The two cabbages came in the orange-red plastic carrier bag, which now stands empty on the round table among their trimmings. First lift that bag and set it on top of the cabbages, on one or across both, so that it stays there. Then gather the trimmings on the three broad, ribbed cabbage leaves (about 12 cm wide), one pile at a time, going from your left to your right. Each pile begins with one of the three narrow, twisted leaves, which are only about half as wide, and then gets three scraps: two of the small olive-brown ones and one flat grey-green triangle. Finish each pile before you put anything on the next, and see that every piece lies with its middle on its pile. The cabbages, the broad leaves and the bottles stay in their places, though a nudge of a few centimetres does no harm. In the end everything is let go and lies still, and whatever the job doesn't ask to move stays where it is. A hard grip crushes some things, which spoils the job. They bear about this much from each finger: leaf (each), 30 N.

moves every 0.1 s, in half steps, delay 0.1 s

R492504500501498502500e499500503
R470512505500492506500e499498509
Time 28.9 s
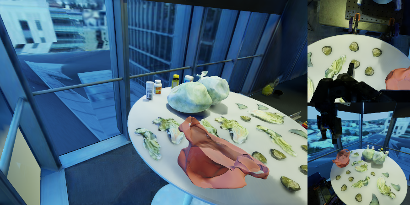C529 R631512329510597480422495438088e672441235

R435528507501482516500e495494518
R392546510500472527500e490492530
R354562507499462536500e483488541
R325574504500456542500e476486551
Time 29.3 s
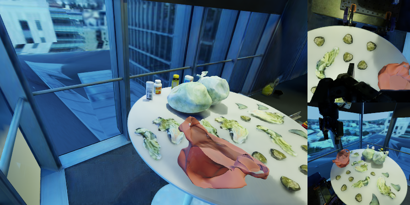C529 R619517330501598482430488430088e671440238

R305584497502454546500e468484560
R294590490503452549500e461486564
R292594483505454551500e456486568
R298598476509458550500e448490568
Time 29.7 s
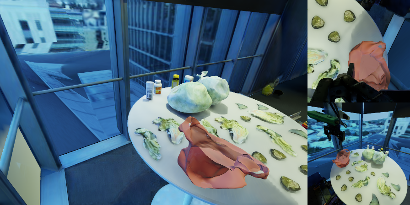C529 R588530329481596481453474416088e667438245

R311604472512464546500e443492566
R332608470515468543500e437496561
R359612470519474536500e434498556
R389614473523480528500e430502551
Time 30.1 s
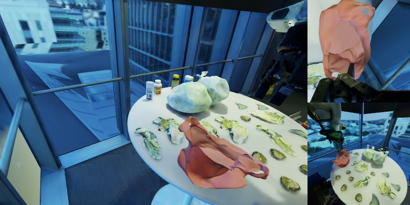C529 R561545325462591483474472407088e659437254

R418616477527484521500e429506543
R446614481529488514500e432508536
R472608485531490507500e434510529
R496600489530492501500e438510523
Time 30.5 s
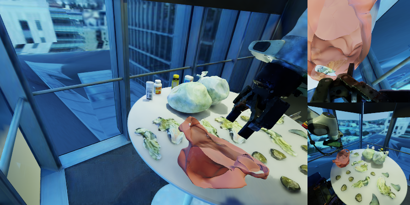C529 R550562321455589492482483403088e649438260

R512588492528494496500e446510517
R520572496525496494500e454510512
R520554498523496493500e465508509
R516534499517496495500e476506503
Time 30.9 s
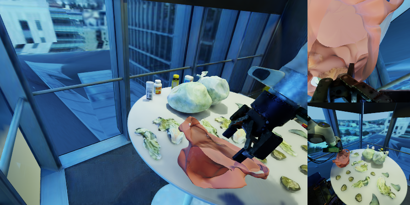C529 R553575320458591502484495401088e641439263

R509518501512498498500e487504500
R504504501506498500500
hold
R501498504
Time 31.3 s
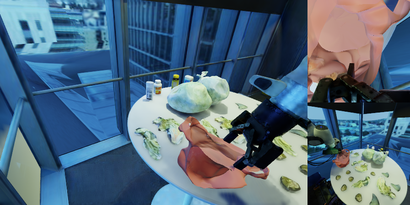C529 R553577319459591505485498401088e639440264

R501498504
R501498504
R501498504
hold
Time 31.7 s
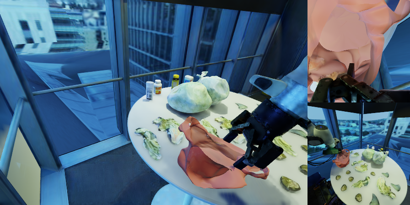C529 R553577320459591506485500401088e639440264

hold
hold
hold
R494516502500504500472
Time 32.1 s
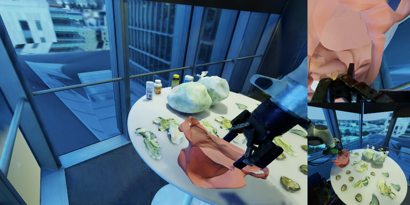C529 R554577320458591506485500401088e638440264

R485534507500506500472
R475556508500506500475
R463572509500504500486
R455572512
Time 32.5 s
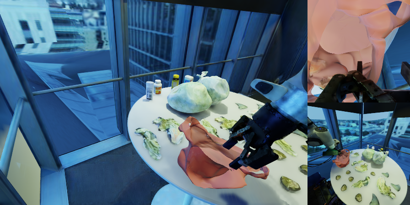C529 R554582320458590507483500402060e634442266

R452568513
R457552515
R463536516
R471520513501500502460
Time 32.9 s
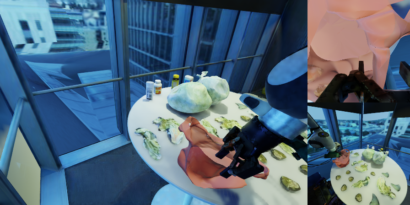C529 R550590320459591507483500402060e626445270

R474508512501500502460
R478502511501500502460
R481500508501500502460
R483500507501500502464
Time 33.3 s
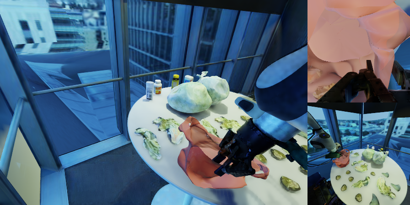C529 R549591320459591507483500401026e624447271

R483500507501500502474
R485500507499500503484
R490502507498500501495
R495502506
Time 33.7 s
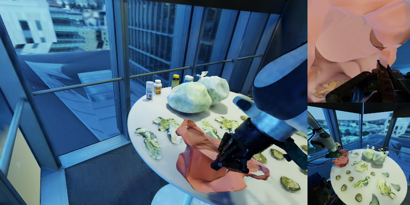C529 R547591321458591508483500402003e623447272

hold
hold
R501500496
R501500496
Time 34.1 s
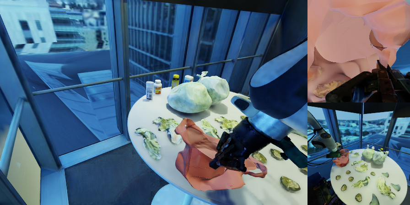C529 R547592322459591508484501401003e623447272

R501498496
R501500496
R503486495
R503472495
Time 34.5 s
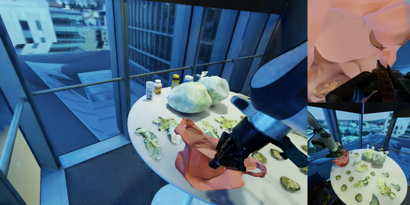C529 R547591322459591508483500401003e623447272

R505440494
R508410493
R514382490
R518364484
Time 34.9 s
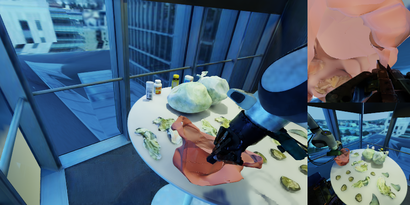C529 R544584324460591508483501401003e628445270

R522358476
R526358475
R528360475
R526364477
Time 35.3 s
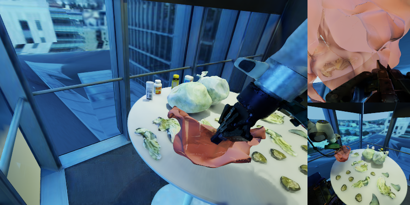C529 R544564324459591508484501401003e643439262

R526368482
R527370485
R523384487
R515392489
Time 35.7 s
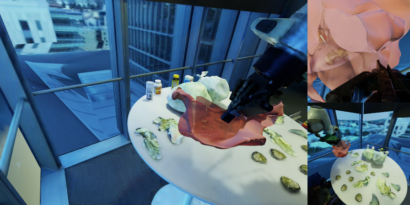C529 R546546323459591508483501401003e655437255

R509426489
R505458490
R503482491
R503494491
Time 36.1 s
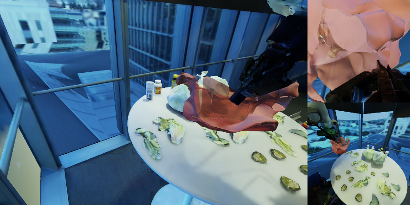C529 R547537322458590508483501402003e661437251

R501496491
R502496493
R500494494
R501494496
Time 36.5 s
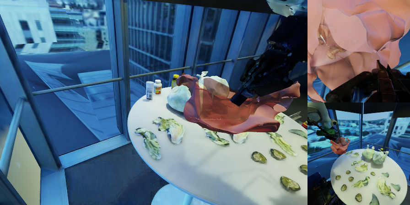C529 R547538322459591507483500401003e662437251

R499494498
R502494499
hold
hold
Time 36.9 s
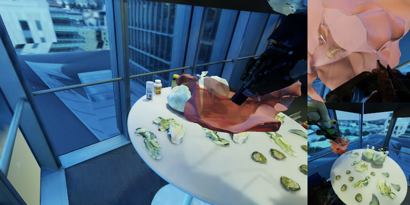C529 R547537321459591507483500401003e662437251

hold
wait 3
R497500505500502500498e496500501
R489494520500506500498e488500508
R478486543500510500498e472498519
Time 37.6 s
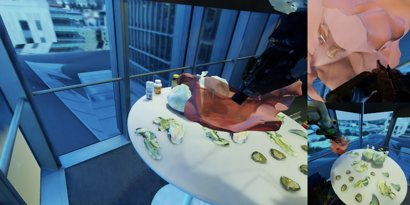C529 R547536322459591507482500402003e661437251

R462476573498516501498e452498534
R448472604498522501498e430500553
R437472635496528499498e411504571
R431474664495534497498e396510591
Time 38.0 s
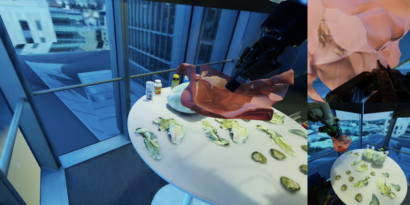C529 R544531333458590512472500404003e657437255

R431478689493538498498e384518607
R436484712493542498498e380530621
R445492730495544497498e381542631
R458500743497546497498e384556640
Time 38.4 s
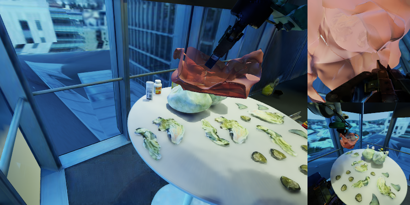C529 R538525360462591518453498412003e645440267

R472510747497548497498e392570646
R484518746497550499498e404582649
R495524740497550499498e414592650
R509530732498548501498e428602646
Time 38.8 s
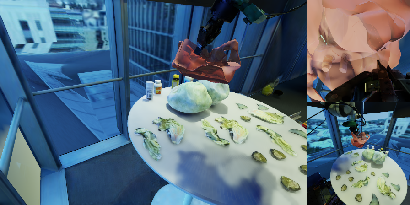C529 R540524394469591527432499427003e634447284

R519536718500546500498e438608638
R526540701500544500498e450610629
R532542678502540499498e458610615
R529540654503534501498e466604600
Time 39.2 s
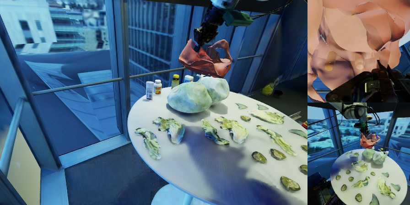C529 R550528424478591534416499446003e628458300

R524536626504528501498e473594584
R514532598504522499498e476582566
R500526567502514499498e479566548
R485518540502506499498e481550533
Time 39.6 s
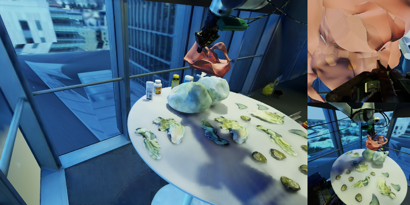C529 R557531439483591538409500459003e627467310

R475514522
R474512512
R475514506
R476516503
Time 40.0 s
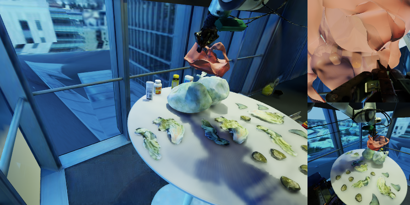C529 R557531442483591539408500460003e626470312

R476516503
R478516503
R482512503
R490506501
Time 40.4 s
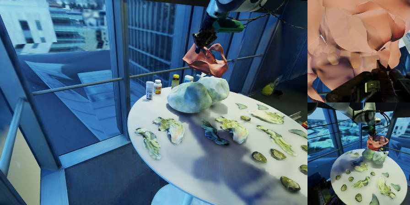C529 R554533442483591538409500459003e625471313

hold
R503496501
R504494501
R506496500
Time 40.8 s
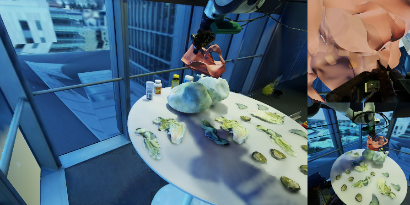C529 R553533442483591539409500459003e625472313

R506500500
R506500498
R503502497
R503500497
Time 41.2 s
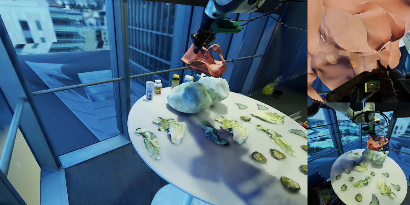C529 R554533442483591539409500459003e625472313

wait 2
R501500496
R501500496
R501518496
R500536494
R500552494
R499562498
R497564503
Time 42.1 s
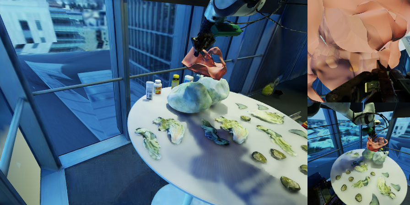C529 R555538441484592537409501459003e625473313

R497564505
R495562506
R495560506
R495548506
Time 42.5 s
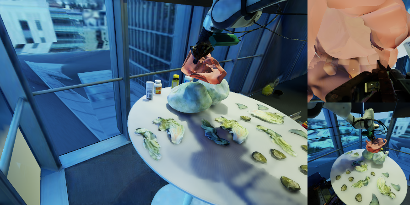C529 R555548441484592537409501459003e624474314

R495536506
R495520506505500503540
R495508506505502503540
R495502506505502503538
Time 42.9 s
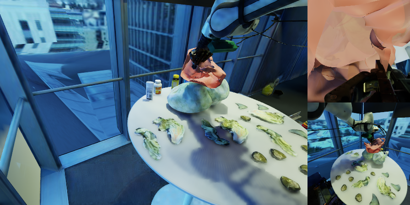C529 R555552441484592537409501459016e624475314

R495500506503502503528
R495498506503500503518
R497496503503500503509
R499486498
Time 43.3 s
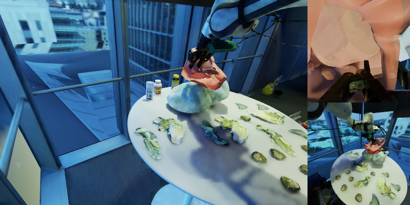C529 R555552441484591537409501459044e624475314

R502476493
R507452483
R512432471
R517416459
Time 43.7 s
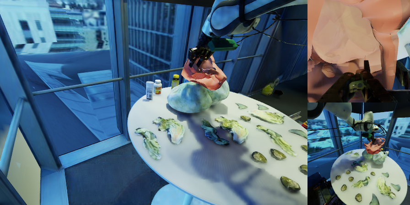C529 R555547441483591538409501459044e625472313

R522408449
R521434454
R517462461
R512490471
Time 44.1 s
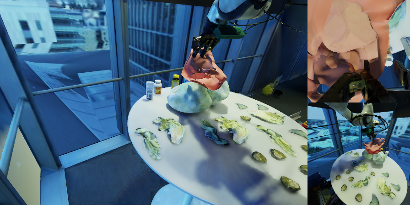C529 R556535437482590540409500459044e627466309

R508506479
R504508486
R500502492
R497494499
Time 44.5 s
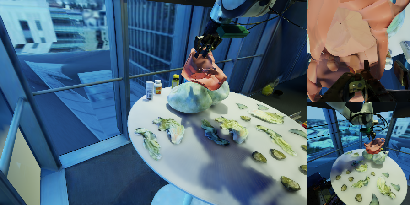C529 R558537435483591538409500459044e628464307

R496490501
R497492503
R497496503
hold
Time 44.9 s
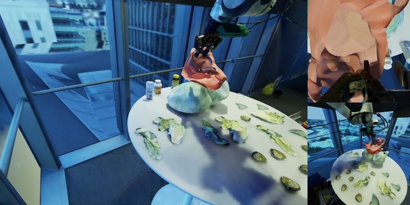C529 R558536435483591538409500459044e628463307

hold
hold
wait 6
R501488496500500500540
R503474489500500500540
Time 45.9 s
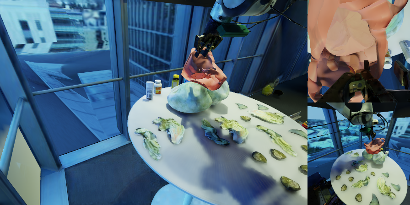C529 R558536434483591538409500459048e628463306

R513448467500502500540
R521426445497502499530
R529430418495502497521
R535440397492502496511
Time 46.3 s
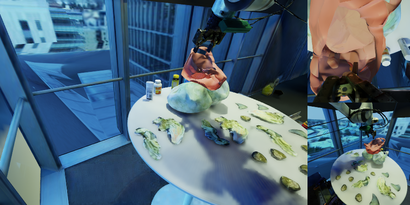C529 R558529431483591538409500459086e630460303

R539458388490502495500
R541490383490502495500
R542512385489504493500
R542528386491504492500
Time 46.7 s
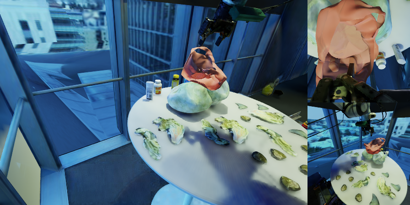C529 R561524418484593534408499460088e633452295

R540548398494502494500
R537560409494502494500
R534566420496502495500
R529574432497502497500
